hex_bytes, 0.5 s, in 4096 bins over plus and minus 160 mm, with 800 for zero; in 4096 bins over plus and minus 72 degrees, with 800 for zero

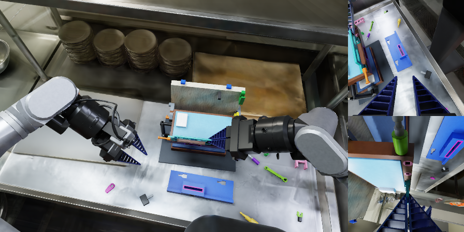R 110 659 304, -66 71 25, -13 22 -97, 5. L -93 653 248, 66 68 -31, -54 15 -83, 31. Camera 851, 0 86 51, 100 0 0

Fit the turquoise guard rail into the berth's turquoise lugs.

8037F88008057FF7F8CF7800800800800800800AF8
